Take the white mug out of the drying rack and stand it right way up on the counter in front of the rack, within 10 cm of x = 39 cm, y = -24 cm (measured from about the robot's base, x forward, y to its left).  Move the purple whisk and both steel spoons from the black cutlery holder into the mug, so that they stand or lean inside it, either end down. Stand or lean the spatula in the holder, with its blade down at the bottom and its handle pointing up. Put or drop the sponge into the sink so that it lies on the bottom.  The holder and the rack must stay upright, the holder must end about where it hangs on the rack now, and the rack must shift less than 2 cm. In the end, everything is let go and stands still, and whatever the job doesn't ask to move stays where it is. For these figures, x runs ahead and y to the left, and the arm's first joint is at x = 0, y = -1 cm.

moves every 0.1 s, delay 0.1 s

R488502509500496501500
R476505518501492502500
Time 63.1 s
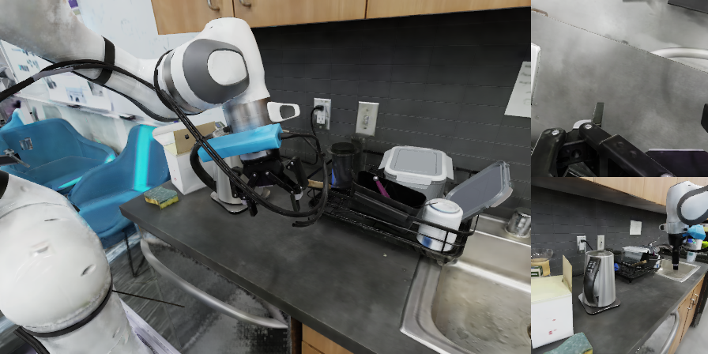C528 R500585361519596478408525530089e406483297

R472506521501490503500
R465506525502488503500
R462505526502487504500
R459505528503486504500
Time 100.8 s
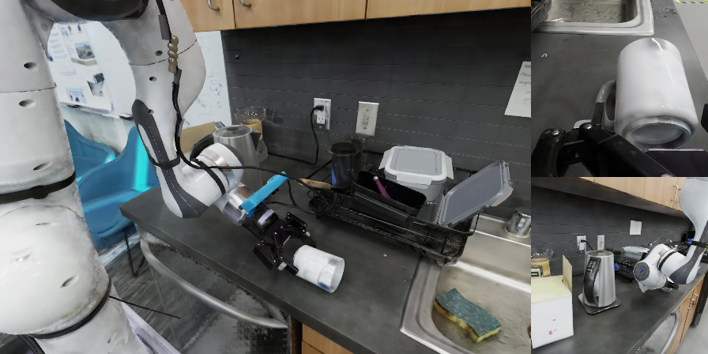C528 R518617363575544450444501417089e443484343

R499503500
R499503500
R499503500
R501500500504501506500
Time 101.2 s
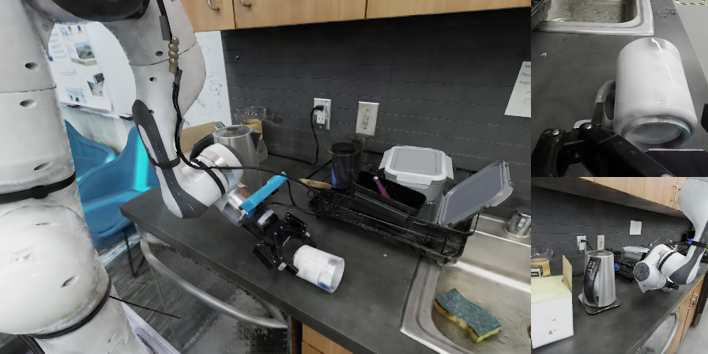C528 R518617363575544450444500417089e443484343

R502497500508501511500
R504493499512501517500
R506487497515500521500
R506484495517500522500
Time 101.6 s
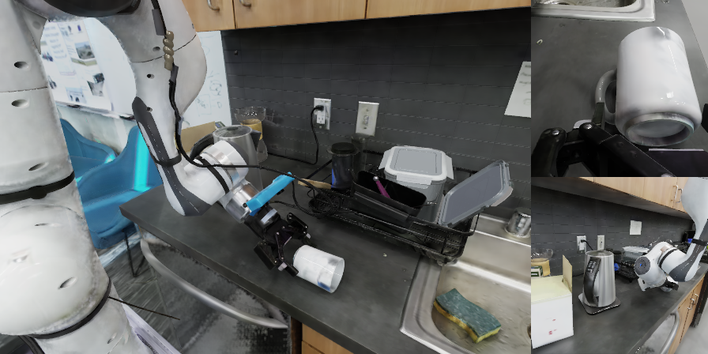C528 R519619364568555452443498418089e442482340

R503484493519500522500
R500487493519499522500
R498491493519499522500
R497494494518498522500
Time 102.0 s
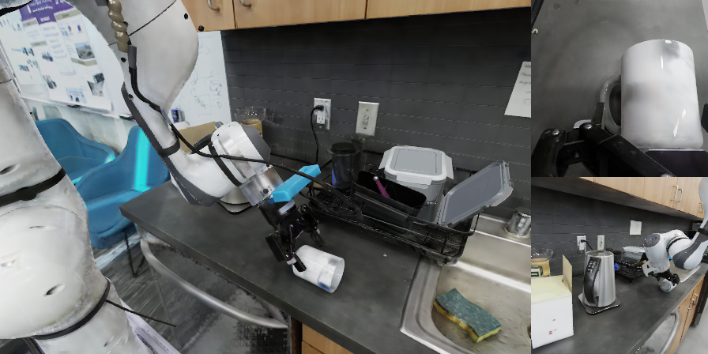C528 R521616363552576461442498418089e435479330

R498497495518498522500
R498498497518499521500
R500498497519499521500
R501498498519499520500
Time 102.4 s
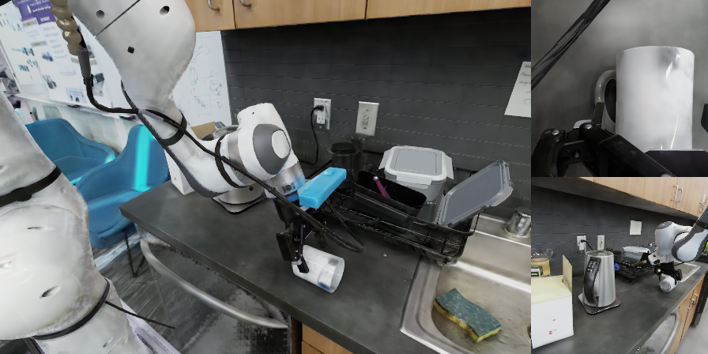C528 R521616361530592475442497419089e433478325

R502497500518498520500
R504496501518498519500
R505496501517498520500
R506498500516499521500
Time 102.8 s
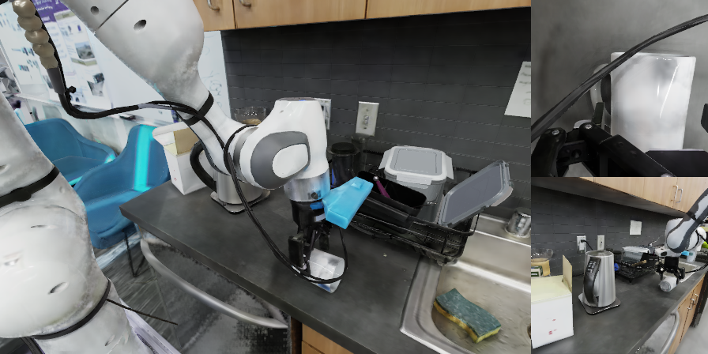C528 R521616360508599493442499418089e434478323

R508500500516499521500
R509504501515499521500
R509506501515499522500
R508509501515499522500
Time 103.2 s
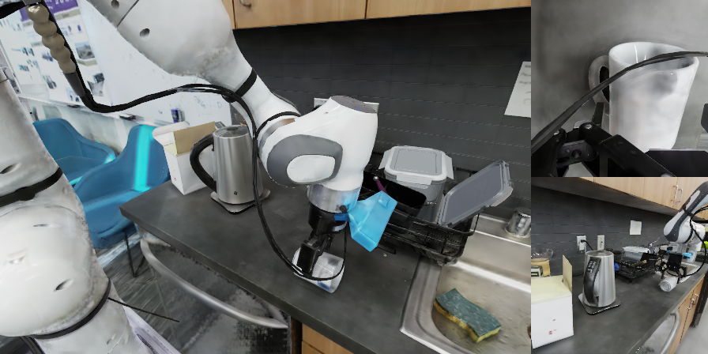C528 R520616360486598510443500418089e440479324

R509511500515499522500
R510511498513500519500
R510510497511500516500
R509508497507500511500
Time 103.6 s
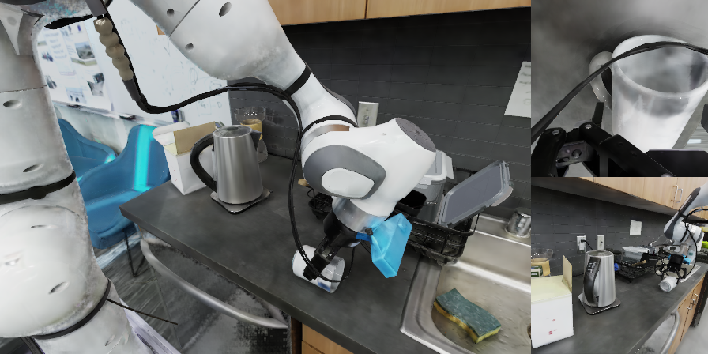C528 R520618361465591524443500418089e451483329

R508505497504500506500
R507502498502500503500
R505499498
R504497497
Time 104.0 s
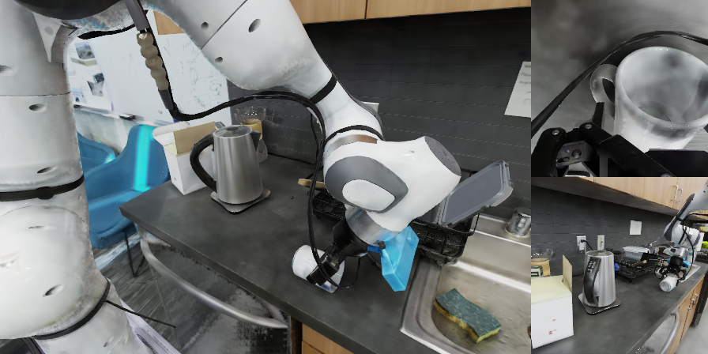C528 R521620361458587527444499417089e457486332

R504498497
R503498496
R502500497
R501500498
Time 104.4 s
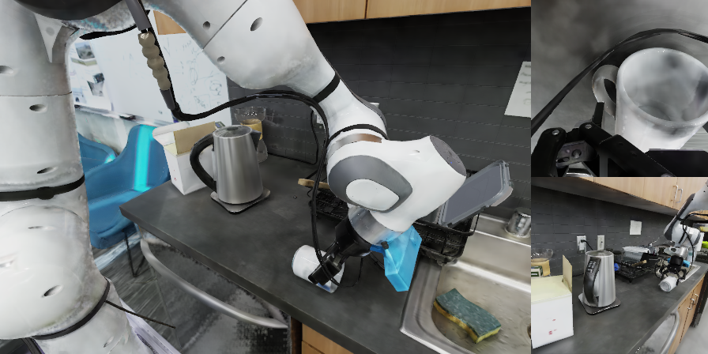C528 R522619361458586528444500417089e457486332

hold
hold
hold
hold
R500501501500500499460
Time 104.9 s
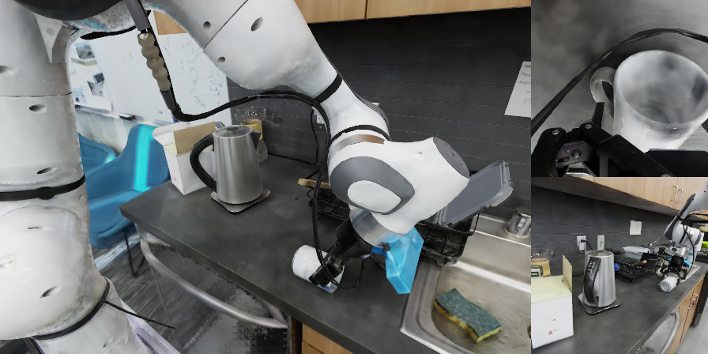C528 R522619360458586528443500418089e458486331

R500500501500500499460
R500500500500500499460
R500500500500500499460
R500500500500500499460
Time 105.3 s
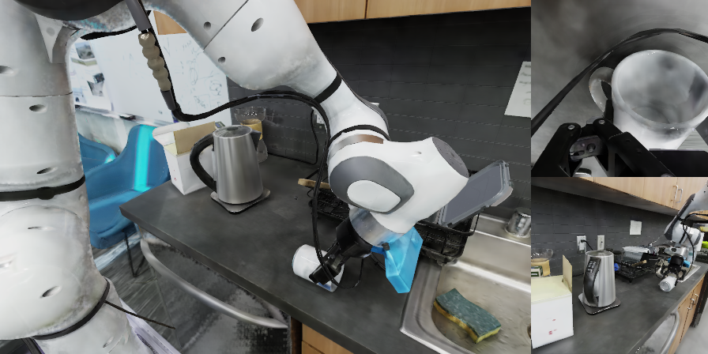C528 R522619360458586528444500417073e458486331

R500500500500500499460
R500500500500500499460
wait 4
R501495500496500494490
R501490499493500489490
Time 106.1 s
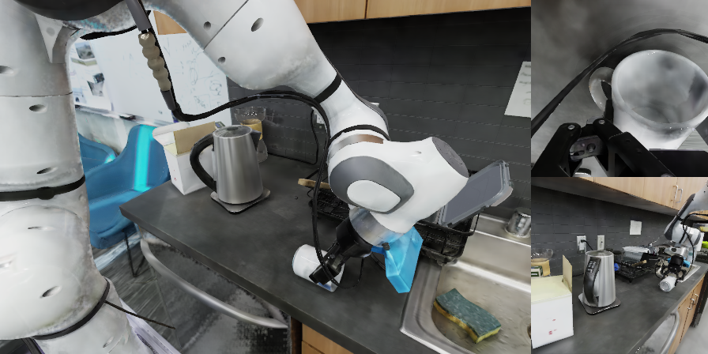C528 R522619361459587528444500417073e457486331

R500482498489500484490
R497476498486500481490
R495472498485500479490
R493471499486500478490
